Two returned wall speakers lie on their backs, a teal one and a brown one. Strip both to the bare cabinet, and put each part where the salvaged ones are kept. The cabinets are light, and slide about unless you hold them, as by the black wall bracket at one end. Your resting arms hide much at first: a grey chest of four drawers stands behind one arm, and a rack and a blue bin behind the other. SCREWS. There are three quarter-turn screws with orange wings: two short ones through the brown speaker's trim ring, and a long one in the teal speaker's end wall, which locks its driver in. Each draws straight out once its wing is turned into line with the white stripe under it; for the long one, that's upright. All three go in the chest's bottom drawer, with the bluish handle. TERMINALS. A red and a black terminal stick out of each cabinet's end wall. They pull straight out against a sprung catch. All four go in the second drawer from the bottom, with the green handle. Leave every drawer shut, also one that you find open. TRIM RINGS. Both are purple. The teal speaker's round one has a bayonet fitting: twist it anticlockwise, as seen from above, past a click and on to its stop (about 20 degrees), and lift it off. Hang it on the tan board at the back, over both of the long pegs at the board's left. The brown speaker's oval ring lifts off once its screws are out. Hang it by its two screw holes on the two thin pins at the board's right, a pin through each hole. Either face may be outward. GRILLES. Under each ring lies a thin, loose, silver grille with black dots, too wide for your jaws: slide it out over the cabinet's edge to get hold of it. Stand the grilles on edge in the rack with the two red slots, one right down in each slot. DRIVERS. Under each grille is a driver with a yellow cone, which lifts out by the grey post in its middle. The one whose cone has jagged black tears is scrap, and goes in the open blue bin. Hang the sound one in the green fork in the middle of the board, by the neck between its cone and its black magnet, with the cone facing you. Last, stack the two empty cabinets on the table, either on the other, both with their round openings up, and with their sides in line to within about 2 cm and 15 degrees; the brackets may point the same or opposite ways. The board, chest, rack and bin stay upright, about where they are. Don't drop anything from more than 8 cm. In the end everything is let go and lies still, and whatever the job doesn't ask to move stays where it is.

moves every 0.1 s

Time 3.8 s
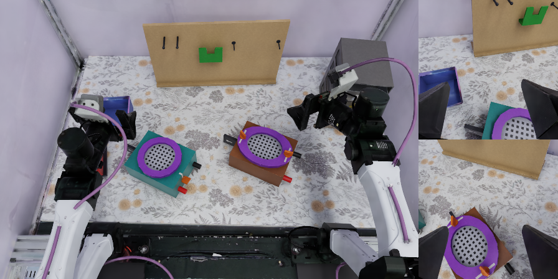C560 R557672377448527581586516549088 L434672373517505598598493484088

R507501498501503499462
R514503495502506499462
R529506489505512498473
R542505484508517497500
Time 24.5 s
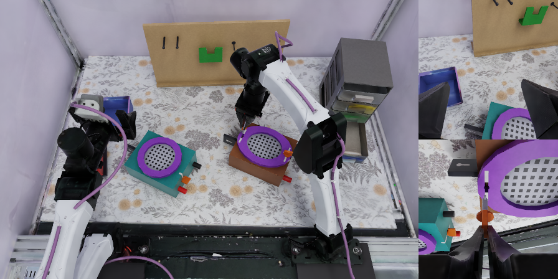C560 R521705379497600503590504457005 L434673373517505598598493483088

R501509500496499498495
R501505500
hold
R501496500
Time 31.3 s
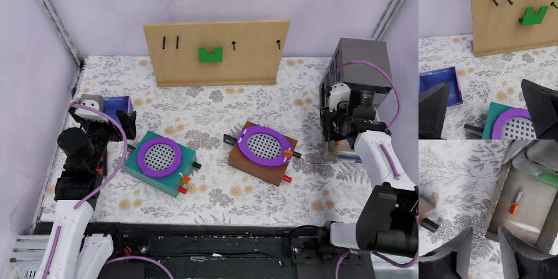C560 R586711380492577563596488526032 L434673373517505598598493483088

R461485469470462481500
R461487465469459479500
R463487461469457478500
R464488459470455478500
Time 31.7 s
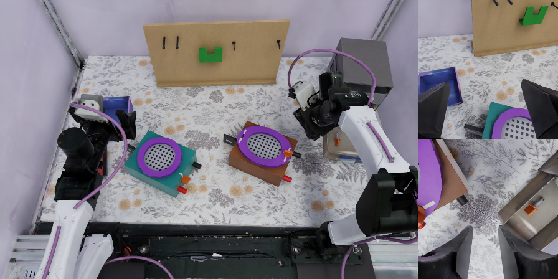C560 R570707375486592537574485565032 L434673373517505598598493483088

R466488458471453478500
R470489461474456480500
R473489466477459481500
R482496474482468485500
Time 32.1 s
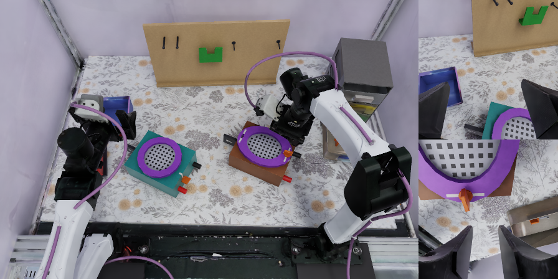C560 R557706367491599511538494592032 L434673373517505598598493483088

R488503481487475488500
R498509485491485491500
R503511489494490493500
R507507491496494495500
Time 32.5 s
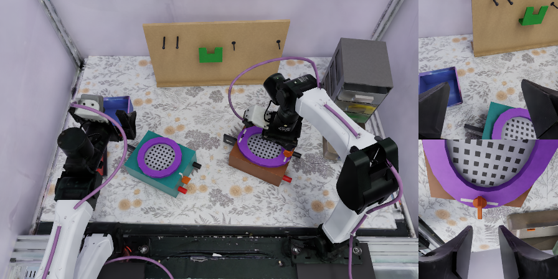C560 R553709364496600502524499597032 L434673373517505598598493483088

R507505492497496496500
R505501495498496496500
R504499496499497497500
R505498495498497497500
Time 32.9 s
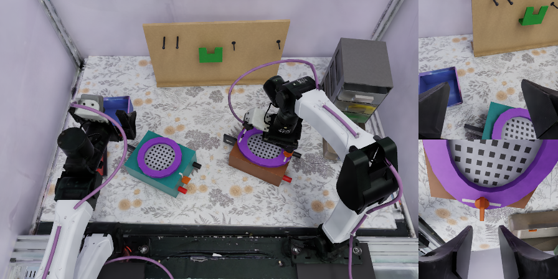C560 R554710364497600502523499597032 L434673373517505598598493483088

R505499495498497497500
R504499495498497497500
R503499495498498497500
R503499495
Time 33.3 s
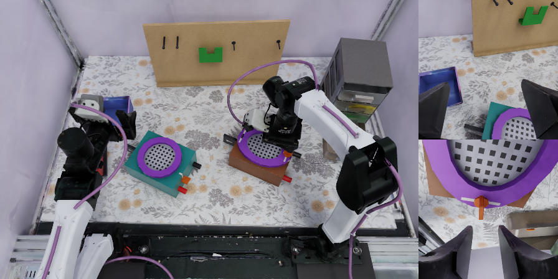C560 R554710363498600501521499598032 L434673373517505598598493483088

R502499496
R502499498
hold
hold
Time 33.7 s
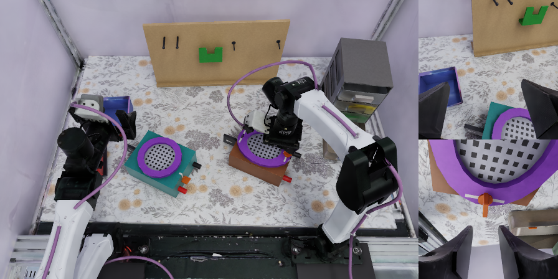C560 R555710362500600500520500598032 L434673373517505598598493483088

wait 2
R499500502
R499500502
R499499502
R499499502
R499499502
R499504503502505501500
R498508504503510502500
R499516503502512501500
R500523499500512500500
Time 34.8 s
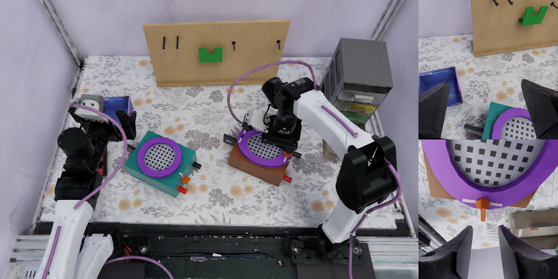C560 R554711363499600501525499597032 L434673373517505598598493483088

R501525498499509500487
R501524498499506500487
R500517500500504501490
R500511501501503501500
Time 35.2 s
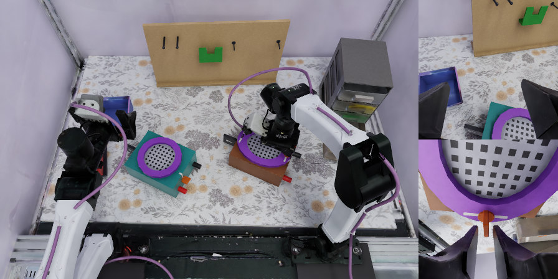C560 R554716362500600500529500596019 L434673373517505598598493483088

R501507501501503500500
R502506499500503500500
R502505498500503500500
R502505497
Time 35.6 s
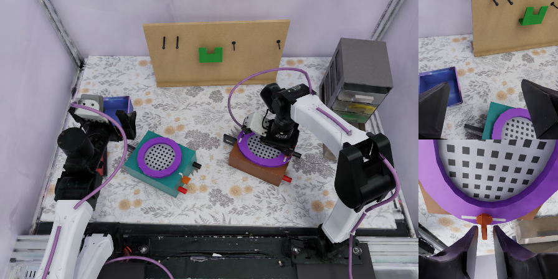C560 R554717363499600501530500595019 L434673373517505598598493483088

R502504498
R502502499
hold
hold
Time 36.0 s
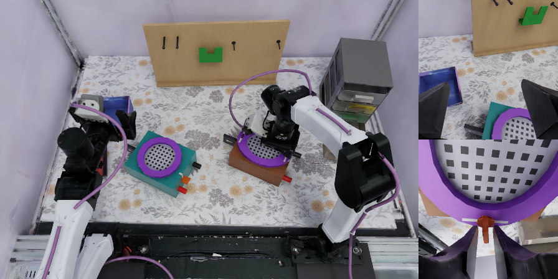C560 R555719362499600500532500595019 L434673373517505598598493483088

hold
hold
hold
R500498500
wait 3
R500498499500508500493
R500498499500517500493
R500498499500533500494
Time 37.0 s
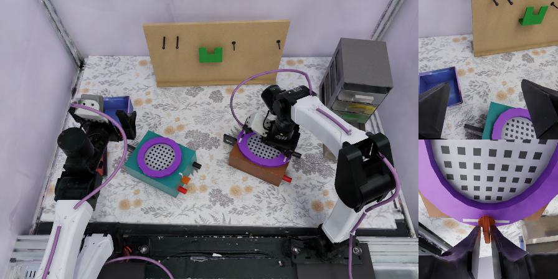C560 R555719362499600500539500592013 L434673373517505598598493483088

R500498500500546501500
R499498502500559501500
R497498505500568501500
R496499506499572501500
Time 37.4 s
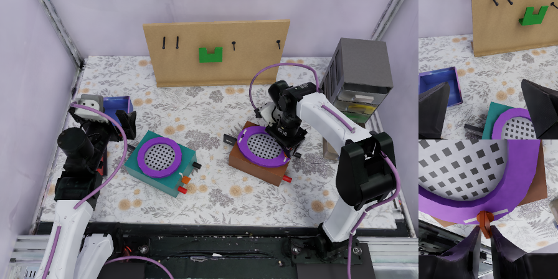C560 R556718362499600502580500560012 L434673373517505598598493483088

R496501505498574501500
R497501503498571501500
R497501504498568501500
R497500504499558501500
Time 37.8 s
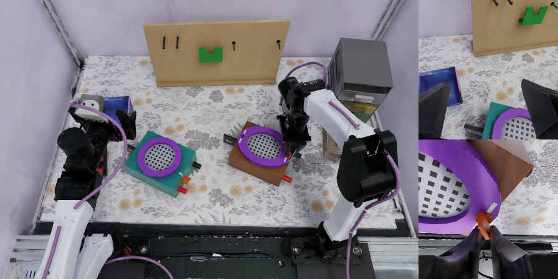C560 R556718362499600501600501498012 L434673373517505598598493483088

R498500504499550501500
R499501503500537500500
R499501501499527500500
R499500500500516500500
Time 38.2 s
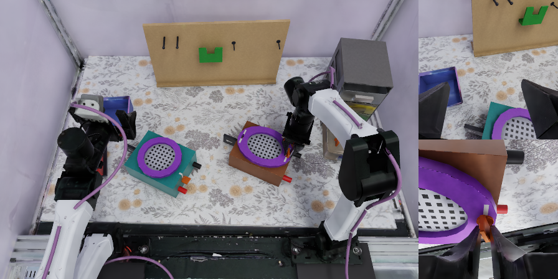C560 R556718363499600500593501463012 L434673373517505598598493483088

R499499501501510500500
R500499500501505500488
R500498500501503500488
R500498501501502500494
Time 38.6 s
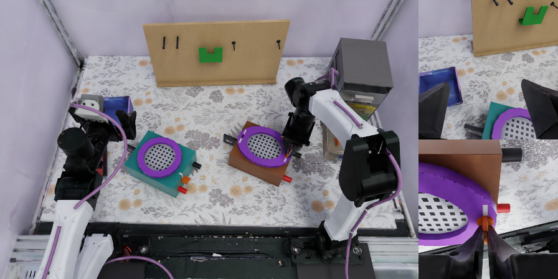C560 R556719363499600500591500458005 L434673373517505598598493483088

R500498501501501500495
R500498501501501500495
R500498501501500500495
R500495501
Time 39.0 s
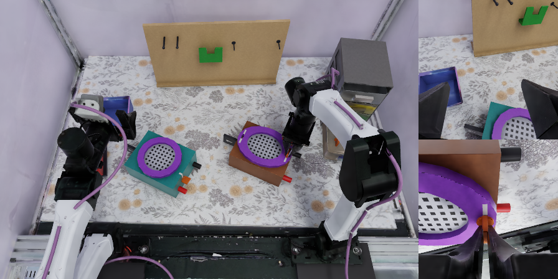C560 R556718363499600500590501457005 L434673373517505598598493483088

R500493501
R500488499
R500483497499500500495
R500475499
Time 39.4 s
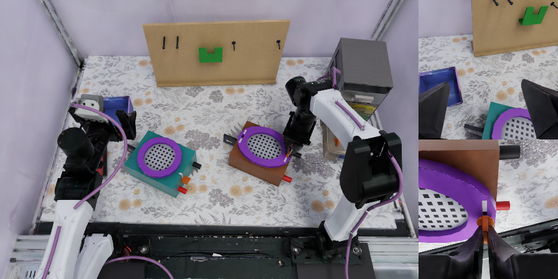C560 R556716363499600501590501457005 L434673373517505598598493483088

R499470501500500500495
R500470501
R500473500
R500481498
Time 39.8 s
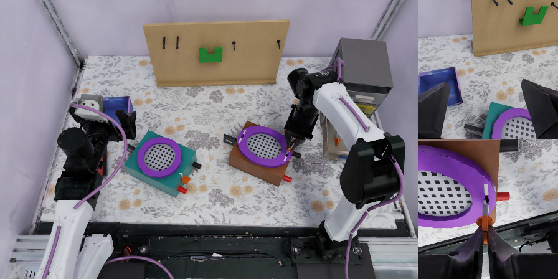C560 R556709364499600502590502456005 L434673373517505598598493483088

R500488497
R500494497
R500495499
R500495500
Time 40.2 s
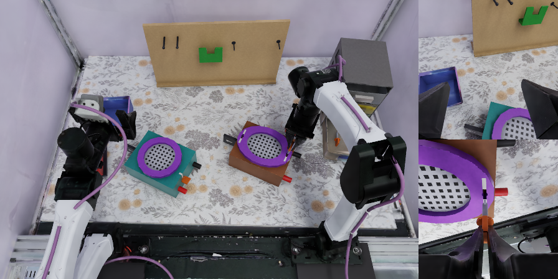C560 R556707363499600501590501456005 L434673373517505598598493483088

R500496501
R500498501
hold
hold
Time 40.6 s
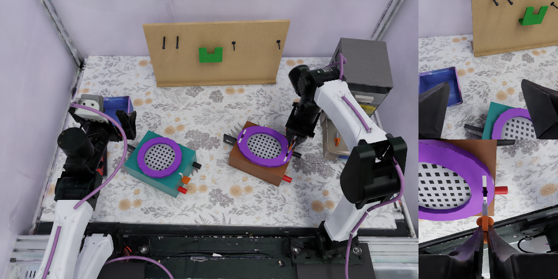C560 R556706363499600501590501456005 L434673373517505598598493483088

hold
hold
R501492500500499500495
R503483500500498501495
R509478507505497501495
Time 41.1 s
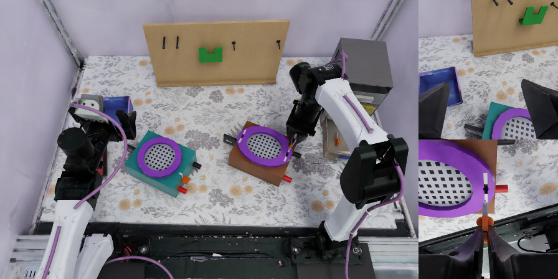C560 R556703364499600503590502456005 L434673373517505598598493483088

R516479512509496501495
R528491516514494499495
R537497520521492496495
R548503524528490493495
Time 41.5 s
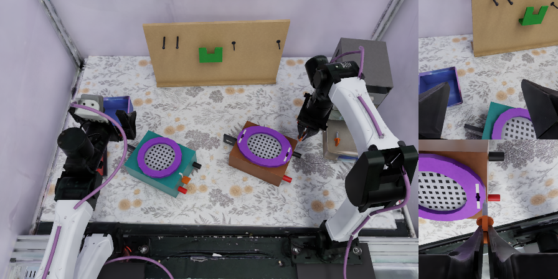C560 R564700367499599513591507459005 L434673373517505598598493483088

R556508527532488490495
R560510531534488488495
R560510535535487487495
R557509537535487487495
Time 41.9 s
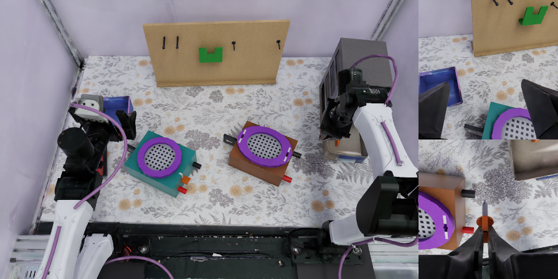C560 R582704370505592539594509467005 L434673373517505598598493483088

R555506538535486487495
R552504539535486487495
R550501539535485488495
R548499538534486487495
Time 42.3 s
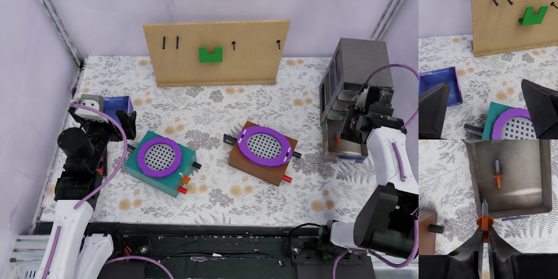C560 R600710375509579560596508474005 L434673373517505598598493483088

R547496536534486487495
R540501531530488486495
R535505527527490486495
R523513522520491488495
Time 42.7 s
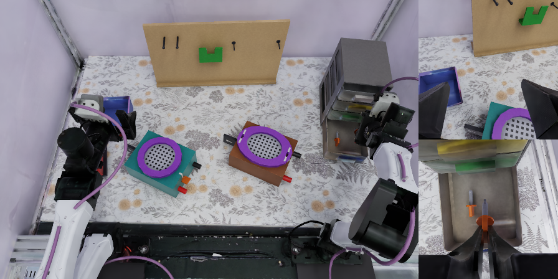C560 R612714379512564576598505480005 L434673373517505598598493483088

R515520519515493490495
R508523518511494493495
R504524516509495494495
R503522516508496495495
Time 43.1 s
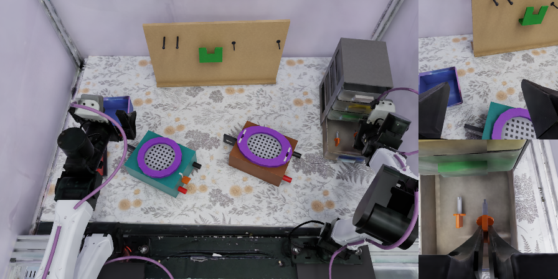C560 R615724382512560579599502483005 L434673373517505598598493483088

R502523515508497496495
R500523512506497497495
R498523509505497498495
R498513508505497498495
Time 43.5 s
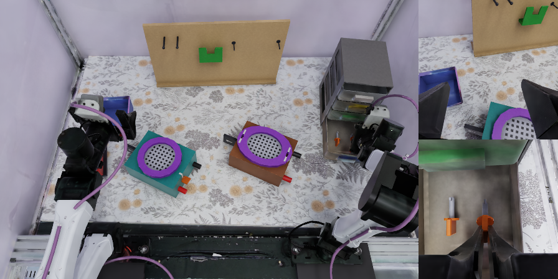C560 R616732383512560579599502483005 L434673373517505598598493483088

R498504507506497498495
R498498507506497498514
R497498506505497498511
R496500504504497498510
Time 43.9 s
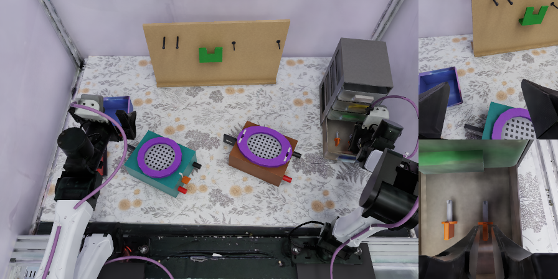C560 R616732384513559580599501483016 L434673373517505598598493483088

R496500504504497498500
R497501503503498499500
R498500503503498499500
R499499503
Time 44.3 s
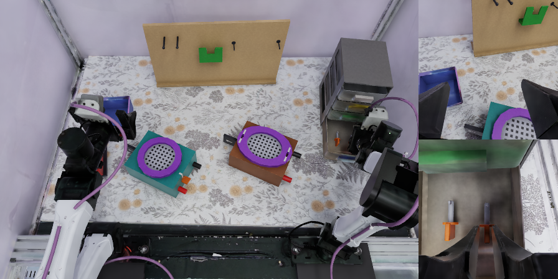C560 R616733385512557581599501485016 L434673373517505598598493483088

R499499502
hold
hold
R499502499
